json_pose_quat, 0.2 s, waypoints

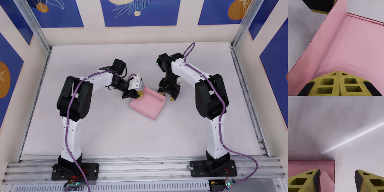R 348 -126 54, -13 5 -99, -51 -86 3, 43. L 364 9 53, -13 -78 -61, -99 17 0, 0. Camera -178 -5 964, 51 0 -86, -2 -100 -1
{"right": {"position": [0.348, -0.126, 0.054], "rotation": [0.005, -0.961, 0.267, 0.071], "gripper": 0.043}, "left": {"position": [0.364, 0.009, 0.053], "rotation": [0.337, 0.578, -0.686, 0.285], "gripper": 0.000}}

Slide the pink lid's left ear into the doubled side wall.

{"right": {"position": [0.354, -0.126, 0.064], "rotation": [0.015, -0.962, 0.269, 0.055], "gripper": 0.044}, "left": {"position": [0.364, 0.008, 0.052], "rotation": [0.338, 0.579, -0.686, 0.282]}}
